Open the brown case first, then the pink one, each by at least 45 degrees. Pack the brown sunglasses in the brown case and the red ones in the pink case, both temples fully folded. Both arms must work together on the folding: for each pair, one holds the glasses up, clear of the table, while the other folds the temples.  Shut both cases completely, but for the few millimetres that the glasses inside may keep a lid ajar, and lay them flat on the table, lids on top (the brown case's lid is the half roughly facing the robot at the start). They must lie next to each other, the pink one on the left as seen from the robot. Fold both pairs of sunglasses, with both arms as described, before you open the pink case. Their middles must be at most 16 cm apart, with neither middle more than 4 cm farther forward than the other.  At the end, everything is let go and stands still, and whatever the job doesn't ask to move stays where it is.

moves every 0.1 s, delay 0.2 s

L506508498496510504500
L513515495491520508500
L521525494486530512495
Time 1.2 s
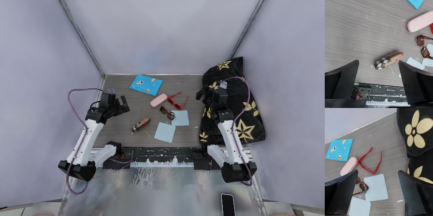C560 R564672376501542591593534484090 L430683353501575567595478523089

L528532493482537514495
L531533492481541514491
L530532492481542514494
L530529493482542514491
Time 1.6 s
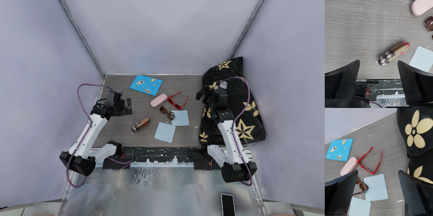C560 R564672376501542591593534484090 L435691352507584554599490502084

L530526494482542513494
L531525494482542513490
L530526494482542512494
L529526493482540512493
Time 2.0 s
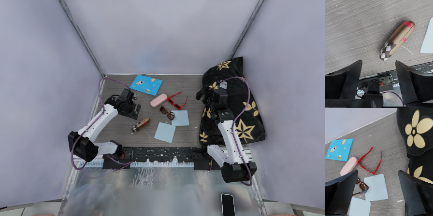C560 R564672376501542591593534484090 L443701350510594533595500470075

L528526493482538511500
L525520495485532509500
L522516495487526507500
L513506495492517503500
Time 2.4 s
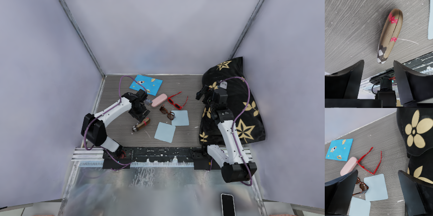C560 R564672376501542591593534484090 L453712349504600508575502434066

L506500496495510501500
L502496496497506500500
L501495496497504499500
L502495496498503499500
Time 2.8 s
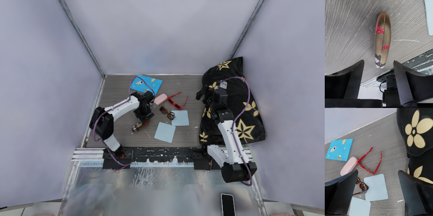C560 R564672376501542591593534484090 L457716349500600500564500423066

L502495496498503499500
L502496497498502500500
L502497497
L501499498
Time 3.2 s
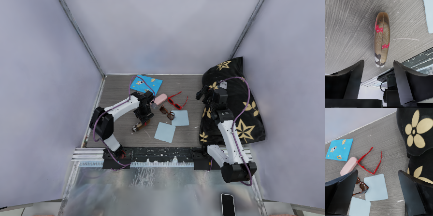C560 R564672376501542591593534484090 L457716348500600499563499422066

L500501498
L500502499
hold
hold
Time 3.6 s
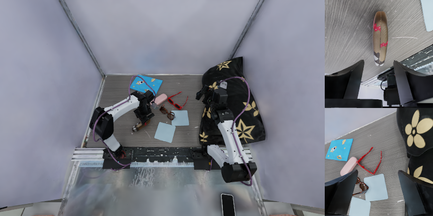C560 R564672376501542591593534484090 L457714348501600498562498421066

hold
hold
hold
hold
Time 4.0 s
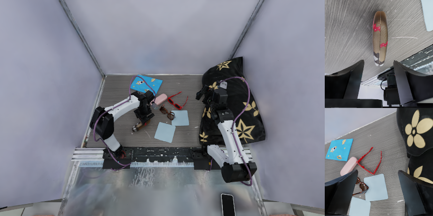C560 R564672376501542591593534484090 L457715348500600498562498421066

L502512501502500499500
L504524502503500498500
L503531500503500498500
L502533500
L501529500501499500500
L500527500
L500519499
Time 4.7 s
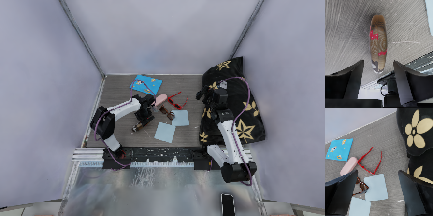C560 R564672376501542591593534484090 L457722347501600498561498421066

L499512499
L500506501
L500504501
L499504500
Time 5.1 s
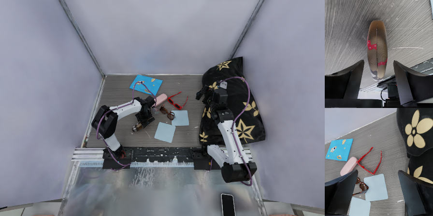C560 R564672376501542591593534484090 L457727346500600498561498421066

L498504499
L498503499
L498502499
hold
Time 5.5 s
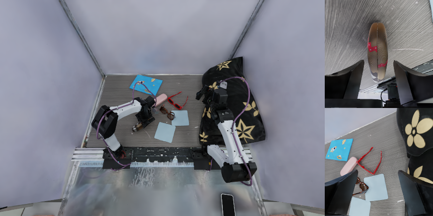C560 R564672376501542591593534484090 L458727347501600499561498421066

hold
hold
hold
L499499501500500501460
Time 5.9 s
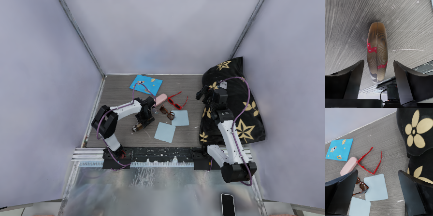C560 R564672376501542591593534484090 L458728346501600498562498421066

L499499501500500501460
L500499500500500500469
L500499500499500500486
L500499500499500500486
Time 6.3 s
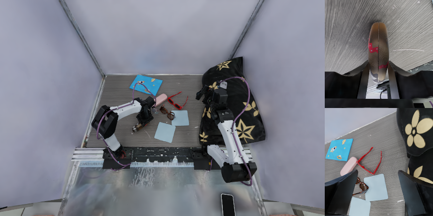C560 R564672376501542591593534484090 L457728346501600499562499421039

L500499500499500500486
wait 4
R504501500500502499500 L507493500498496494490
R508501500499505498500 L514486498496491489490
R500507494499505496500 L518485502493481481490
R491512488498505494500 L517485507491473475490
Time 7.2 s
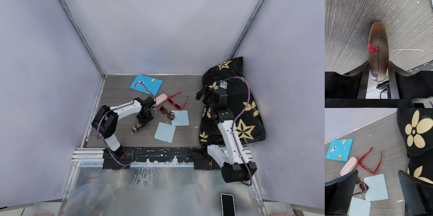C560 R564672376501542591593534484090 L458728346501600498562498421039

R468521479497500492500 L517486514491466470490
R452524473497496492500 L521486519492464467490
R443528470497494492500 L527485522493464465490
R443531470497496492500 L529485522493464463490
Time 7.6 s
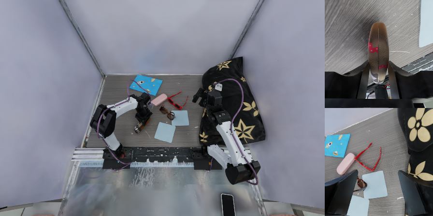C560 R556677372500544590595528486090 L460726348520598491578479441039

R443534471497498492500 L528485524493464463490
R443535473497499492500 L527484526494464462490
R444539475498500492495 L523486523495466464490
R444539475498500493495 L519488520496469466490
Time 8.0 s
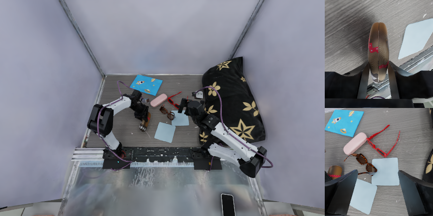C560 R533686361488548587598520502090 L463726354547588496585453477039

R444537475500500494494 L515491515499476472490
R442533477501501497500 L512493513501482477490
R438528479502501499500 L511498510503490483490
R433523481503501501500 L508505506503495489490
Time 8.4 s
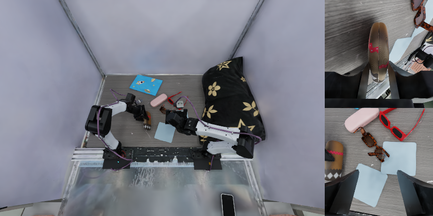C560 R513704350488557581599506510084 L465728357565575507575434509039

R431521481504501502500 L505504504503498492490
R432524480504501502500 L503504503502499495490
R435524481504501501500 L503502502502499496514
R437524482505501501500 L502501501501499497500
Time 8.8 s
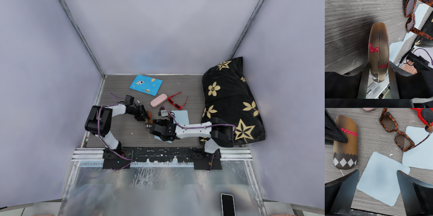C560 R493717341488560579599500516084 L467729359571569512568428513039

R448516486505502502500 L503500500502500498515
R459510490505502501500 L504499500502500498500
R479500496505502501500 L504499500502500498500
R491493502506503501500 L503499501503500498500
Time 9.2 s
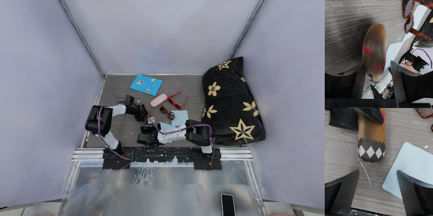C560 R474729334486561578598499519084 L467729359572568512567427514053

R500490504506503500500 L502499501503500498500
R501490504506502500500 L502499501503501498500
R501490503505502499500 L502499501503501498500
R501491503505502499500 L502499501503501498500
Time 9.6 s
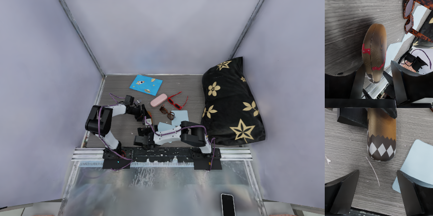C560 R470730333486561578598500518084 L467729359572568512567427515054

R501491503505502499500 L502499501503501498500
R500493502504501499500 L502499500502501498500
R501497501 L501499500
L501498500
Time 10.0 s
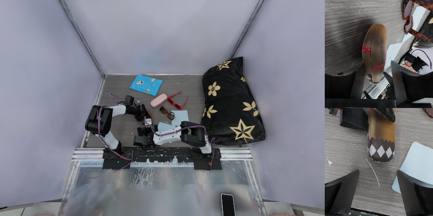C560 R470728334487558580599500517084 L468729359572568513567427514054

L501498499
L501498499
R499502499 L501498499
hold
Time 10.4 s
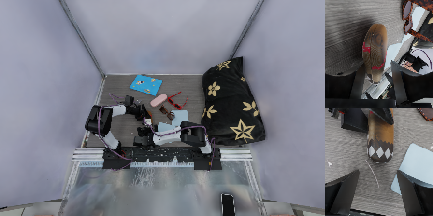C560 R471727334487557581599498516084 L468729360572567514566426513054

hold
hold
L487499493498500503500
L473499486496500505500
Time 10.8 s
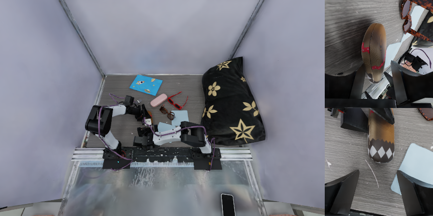C560 R471728334488557581599498516084 L468729359573567513565426513054

L466499485492497513500
L463497486490494520500
L475493491490496530508
L484487499491498539508
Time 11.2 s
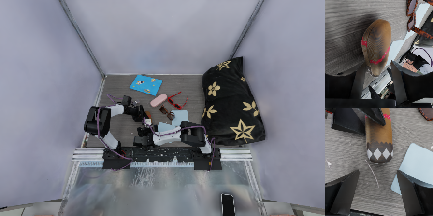C560 R471728334488557581599498516084 L463729357570570512568429517054

L491483505492500545515
L492482502490499548510
L491488502489497548515
L490494502489496547508
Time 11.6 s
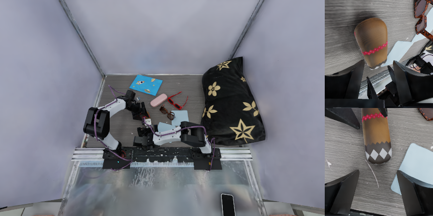C560 R471728334488557581599498516084 L463722359549587508585450516068

L491498503491496540506
L493497504495497533500
L488498501497496524500
L484499499498496518500
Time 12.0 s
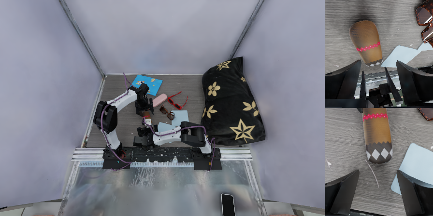C560 R471728334488557581599498516084 L469718363519598502597481515079

L483501497498496513500
L485501498499497511500
L487501500500497509500
L488501501500497509500
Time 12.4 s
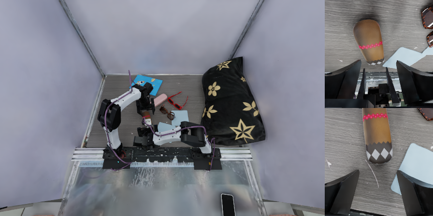C560 R471728334488557581599498516084 L468717363509600499598491516079

L490501501501498508500
L493501501501498506500
L495501501501499504500
hold
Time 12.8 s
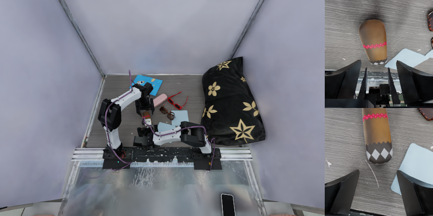C560 R471728334488557581599498516084 L466718363504600499598497518079

hold
hold
L502500500
L502500500
